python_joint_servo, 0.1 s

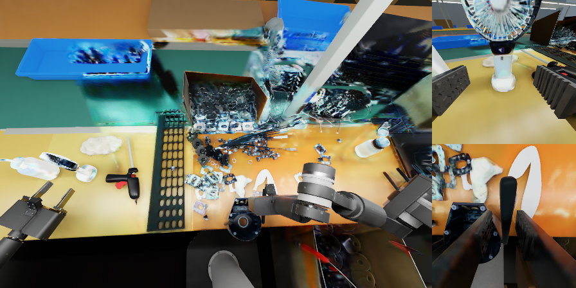R joints -46 88 30 -103 34 116 71, 365 -86 113, 16 -2 -99, 0 -100 2, 28. L joints -83 -90 39 -109 -75 74 70, 439 614 90, 91 -33 -26, -34 -94 0, 76. Camera 323 120 735, 38 -7 -92, -5 -100 6
right.servo_j([-0.803, 1.533, 0.517, -1.795, 0.592, 2.032, 1.237])
right.gripper.move(0.028)
left.servo_j([-1.446, -1.569, 0.684, -1.895, -1.314, 1.294, 1.230])
left.gripper.move(0.076)

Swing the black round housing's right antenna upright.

right.servo_j([-0.797, 1.550, 0.622, -1.647, 0.730, 2.070, 1.156])
left.servo_j([-1.451, -1.569, 0.690, -1.894, -1.306, 1.291, 1.228])
